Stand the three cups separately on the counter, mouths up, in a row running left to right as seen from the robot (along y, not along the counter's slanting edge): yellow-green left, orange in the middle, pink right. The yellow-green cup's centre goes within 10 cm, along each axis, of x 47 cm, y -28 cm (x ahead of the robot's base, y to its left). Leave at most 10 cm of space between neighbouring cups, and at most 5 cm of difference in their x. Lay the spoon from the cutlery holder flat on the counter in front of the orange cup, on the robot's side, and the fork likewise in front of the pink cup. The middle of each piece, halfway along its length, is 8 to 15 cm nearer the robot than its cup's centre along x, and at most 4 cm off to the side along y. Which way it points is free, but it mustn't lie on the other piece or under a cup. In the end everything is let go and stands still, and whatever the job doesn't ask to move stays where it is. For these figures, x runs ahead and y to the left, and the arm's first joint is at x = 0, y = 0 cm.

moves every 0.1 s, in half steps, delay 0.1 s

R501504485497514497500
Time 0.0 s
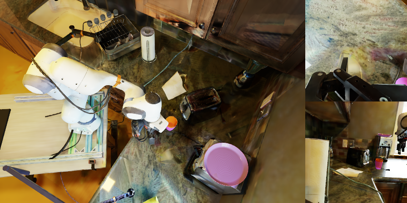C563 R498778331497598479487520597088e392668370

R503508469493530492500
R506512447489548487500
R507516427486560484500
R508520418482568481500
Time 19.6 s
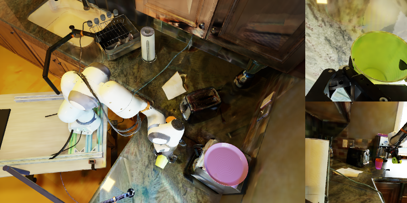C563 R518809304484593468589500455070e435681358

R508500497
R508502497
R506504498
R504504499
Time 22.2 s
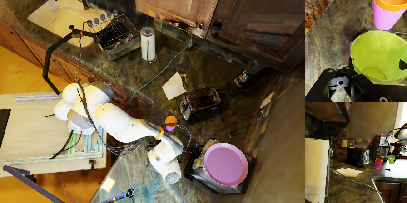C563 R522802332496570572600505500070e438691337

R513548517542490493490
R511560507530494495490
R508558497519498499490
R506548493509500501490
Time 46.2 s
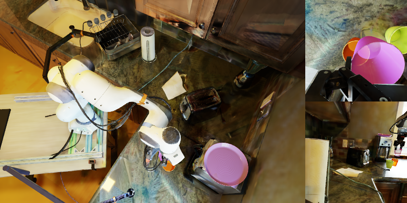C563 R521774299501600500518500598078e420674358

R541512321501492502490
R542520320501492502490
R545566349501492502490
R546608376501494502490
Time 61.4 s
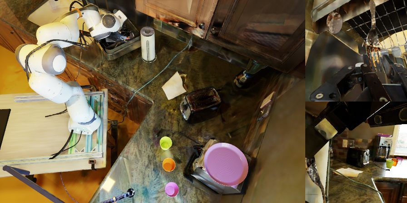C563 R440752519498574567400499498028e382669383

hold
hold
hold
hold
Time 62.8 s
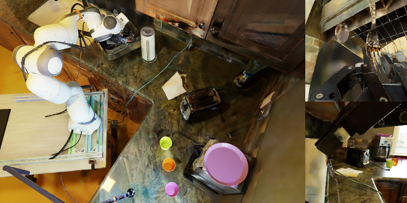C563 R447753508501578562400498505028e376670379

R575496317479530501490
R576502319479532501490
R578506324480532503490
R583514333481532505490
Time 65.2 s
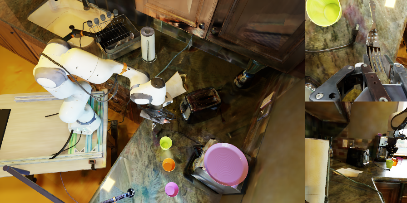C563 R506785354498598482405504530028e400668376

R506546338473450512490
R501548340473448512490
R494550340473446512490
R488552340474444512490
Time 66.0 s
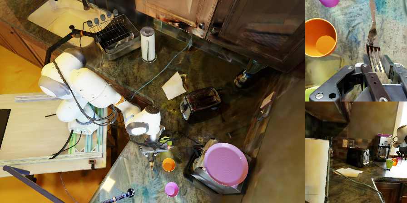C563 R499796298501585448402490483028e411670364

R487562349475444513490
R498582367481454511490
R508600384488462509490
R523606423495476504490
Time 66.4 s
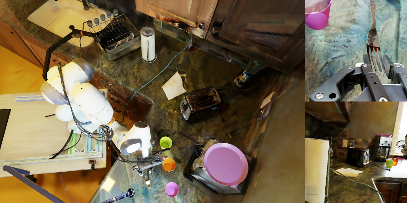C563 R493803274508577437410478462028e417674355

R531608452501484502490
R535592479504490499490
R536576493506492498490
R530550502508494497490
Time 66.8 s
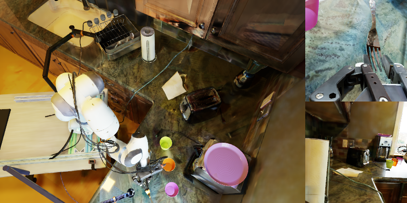C563 R493816267510575435413475458028e426679347

R525532506508496497490
R521520509507496495490
R517514513507496495490
R516514513508496497490
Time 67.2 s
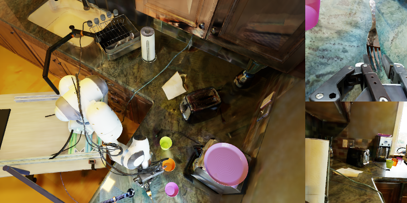C563 R495818265510576435413476458028e429681345

R514516514508496497490
R510514511506496498490
R507512508
R506508504
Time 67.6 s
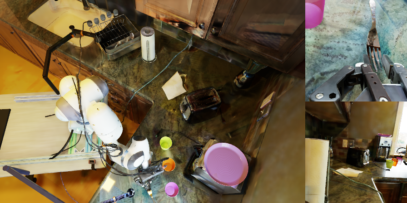C563 R496819267512577438413478456028e429682344

R505502502
R504500500
hold
hold
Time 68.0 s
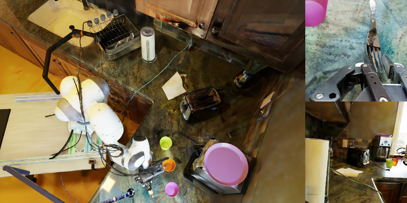C563 R497820267512577438413478455028e430682344

hold
hold
hold
R498498501500500500520
R498498501500500500520
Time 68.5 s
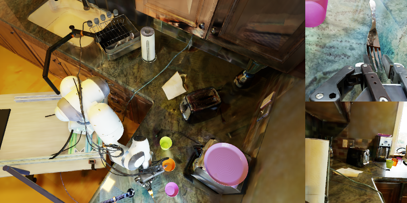C563 R497820267512577438413478455028e430682344

R498498501500500500520
R498498501500500500513
R498484507
R496468512
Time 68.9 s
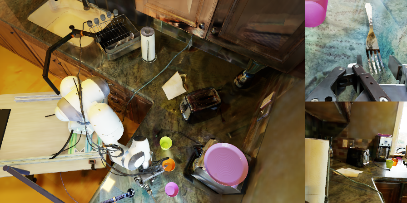C563 R497820267512577438413478455048e430682345

R493446522
R490428531
R484440532
R481456528
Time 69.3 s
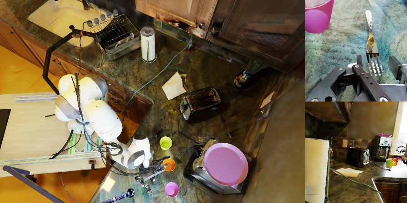C563 R499813268514577437413479455048e427680347

R476478522
R476490515502502506500
R479496512502504506500
R481496511502504506500
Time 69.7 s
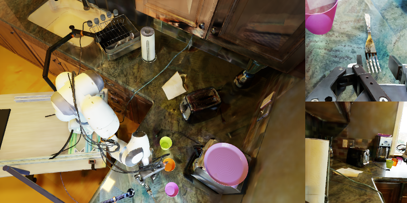C563 R498811270514577438413480455048e424678349

R484494508
R489492504
R492494503
R498496501
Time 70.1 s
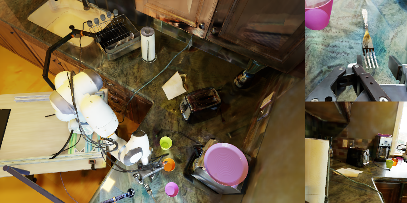C563 R496810271512578438413478456048e423677350

hold
hold
R504502499
R504502499
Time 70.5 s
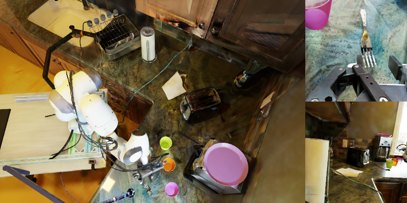C563 R496810271512577438413478456048e422676351

R504502499
R504502499
R504502499
R504502499
R504502499
R499470515500502500510
R497438533502504499510
R496416581508520493508
R492406622514534486500
R487420656519548482500
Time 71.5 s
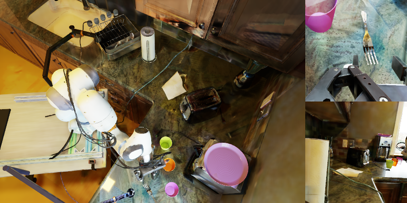C563 R498802278508580441408482464058e417674356

R485436672523554481500
R483450673526560478500
R485458668528564477500
R489462660527566475500
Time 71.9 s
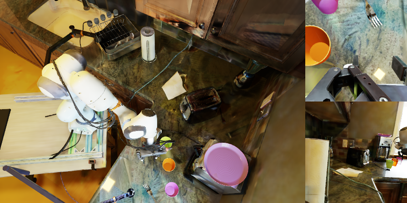C563 R498795305500587451401494491058e407669367

R493462656524568474500
R496460657524568474500
R499460658524570474500
R497458661527568475500
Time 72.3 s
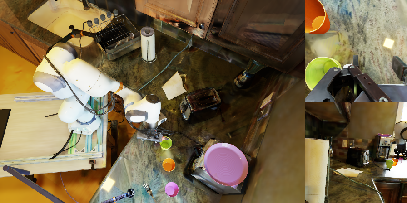C563 R498790331495594466403504524058e399668373

R496458663527566475500
R493458665527560475500
R488458664525556476500
R484458664526552478500
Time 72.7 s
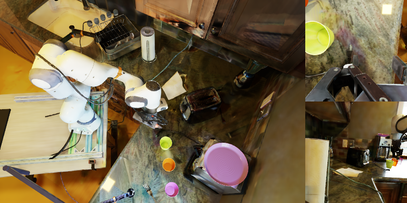C563 R498786359498599483416507553058e391668376

R479458663524548478500
R477458662524542478500
R474460661525536480500
R471460660523530481500
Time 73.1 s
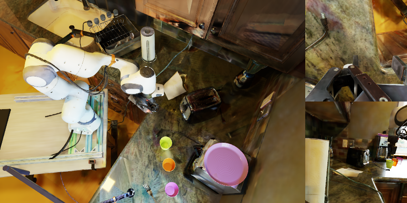C563 R494781387504600498428504570058e382669378

R471462658522526479500
R470464656522520479500
R470466656522514479500
R468466655522508479500
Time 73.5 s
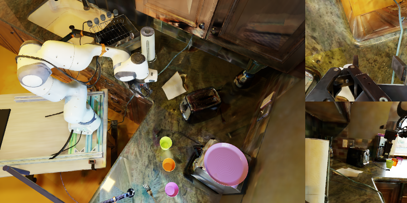C563 R488776414510599510434499575058e373671377

R468466655522502479500
R464468656520496480500
R462468657520492480500
R457470656518486480500
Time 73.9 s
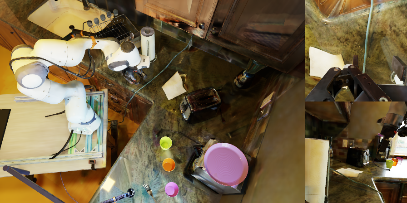C563 R480772440516596521431496572058e369672374

R456470657518480480500
R454470658517474483500
R453470662517470483500
R454472670516466486500
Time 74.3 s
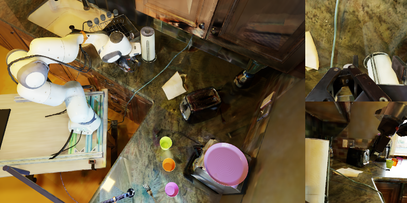C563 R469769463520593531420497561058e369672373

R456474676516464486500
R463480684513468489500
R471482688512472491500
R481488692509480495500
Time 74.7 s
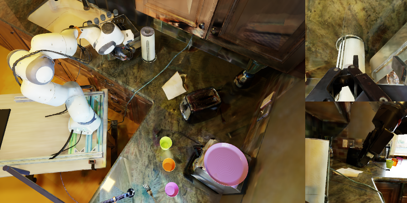C563 R458766487519590540411500545058e376670376

R491490695508490497500
R504494680506496500500
R513494663507500502500
R524492617507504502500
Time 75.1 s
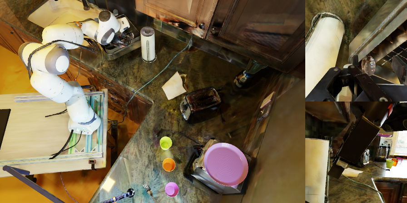C563 R452766511519590540408502539058e388669385

R530490576510504503500
R532488546509504501500
R529484528508504497500
R525484521507504495500
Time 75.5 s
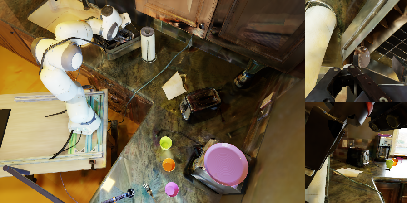C563 R453767518516590541408499539058e397670390

R522484520507504495500
R518488515
R514494510
R508498505
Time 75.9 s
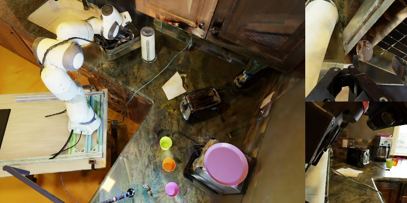C563 R455765520519588543409500540058e399670390

R503500503
hold
hold
hold
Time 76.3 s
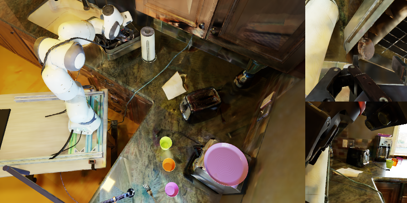C563 R455765521519588544409499540058e401670391

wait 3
R505512509492512503500
R512522521486526507500
R516538531486524509500
R520546537491516510500
R523554539495508508500
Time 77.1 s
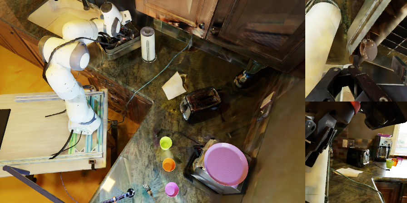C563 R457767523523590538413501550058e407672394

R519558535495504508500
R515558535494502507500
R512556534496500506500
R509550531
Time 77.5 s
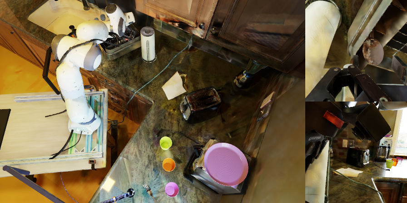C563 R461775528522590537414500551058e417675398

R508544527
R505530519
R500518513
R498510507
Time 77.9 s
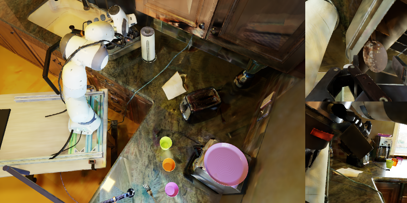C563 R462780531520591537414498551058e422678401

R497506503
R498506501
R497506499
R497506499
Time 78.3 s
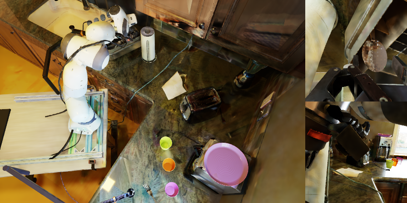C563 R462780532520591537414498551058e423679401

R499504496
hold
hold
hold
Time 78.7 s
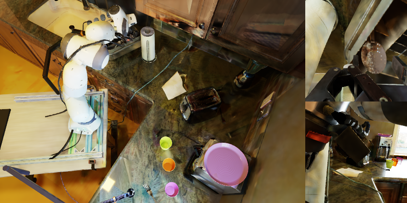C563 R462780531520591536414499551058e423679402

hold
hold
hold
R498500501500500500460
R498500501500500500460
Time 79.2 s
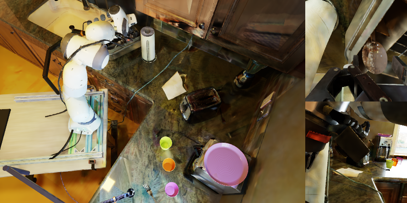C563 R462780531520591536414499551055e423679402

R498500501500500500460
R500500500500500500460
R500500500500500500463
R500500500500500500464
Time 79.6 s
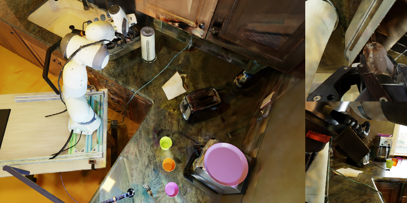C563 R462780531520591536414499551037e423679402

R500478500503500497464
R500458500509500495490
R497426497515500488490
R493398494522500484490
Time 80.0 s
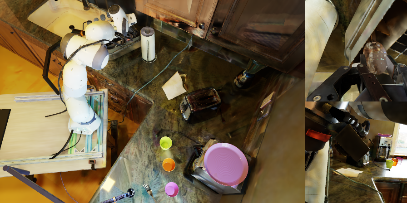C563 R462778532522590537414500551037e421678401

R487384481525500480490
R479384465524502478490
R473390455520502478490
R471396449515502477490
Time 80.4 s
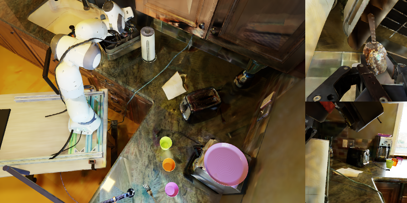C563 R460760534529583548414501551037e411673396

R481428454511502483490
R491460459506500487490
R499488468504500492490
R504502477
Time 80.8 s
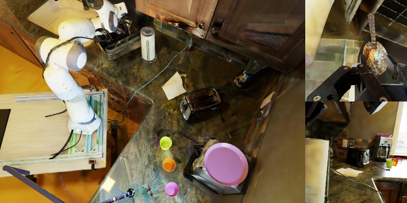C563 R457751530535579550415505552037e401670391

R505504483
R505502485
R501500487
R498498490
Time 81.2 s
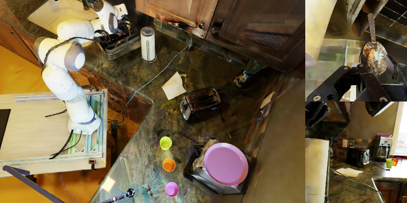C563 R458752529535578551415505552037e399670391

R496496495
R497496497
hold
hold
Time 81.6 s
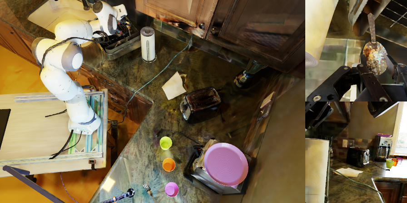C563 R457751528536578551415506552037e397670390

hold
R501502504
R501502504
R500502504
R500502504
R500502504
R500502504
R496502467497504503490
R494502432494510507490
R489500378488518509490
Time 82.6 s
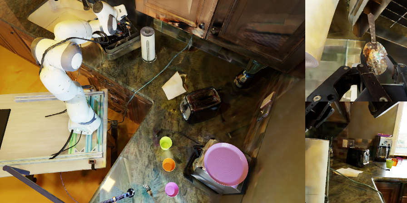C563 R457752526534579551415503552037e394669388

R484494335484524508490
R484490306479526508490
R485486292479526506490
R499492289477522506490
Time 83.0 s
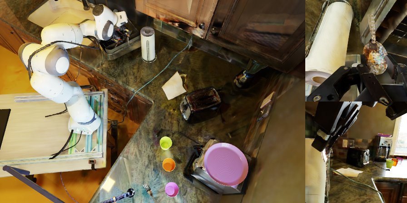C563 R458753504534585540421503561037e382669379

R513502293475516507490
R532512303474508510490
R547520314474502512490
R563528330473494512490
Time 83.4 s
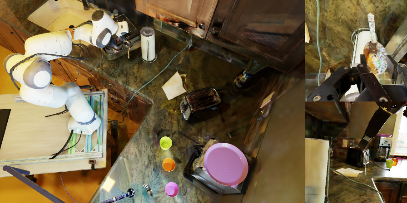C563 R464755475533591525425509566037e371671368

R575534345473490512490
R585540354470484511490
R595542354466480511490
R598546355464478511490
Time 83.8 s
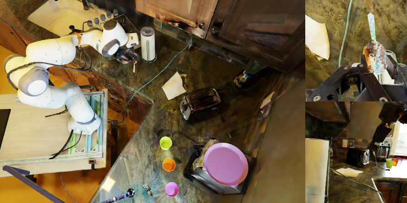C563 R476760452527595515421513559037e372671365

R598548355462476512490
R595548354462476512490
R593546353460476513490
R584546347458476513490
